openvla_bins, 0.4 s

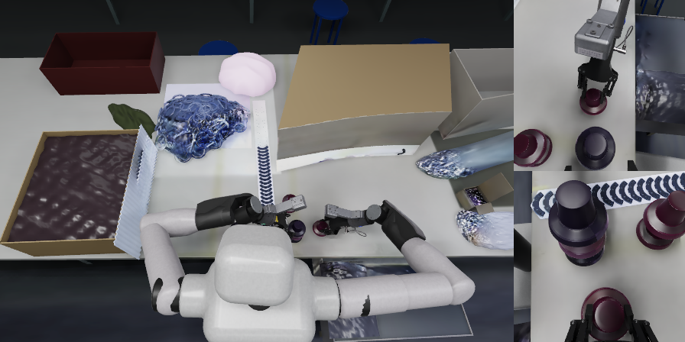R 283 234 1245, -61 30 73, 16 -86 48, 38. L 128 208 1131, 59 31 74, 17 85 -50, 70. Camera 1252, 2 -49 -87

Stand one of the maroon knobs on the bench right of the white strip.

128 132 135 128 128 128 78 132 128 128 128 128 128 255
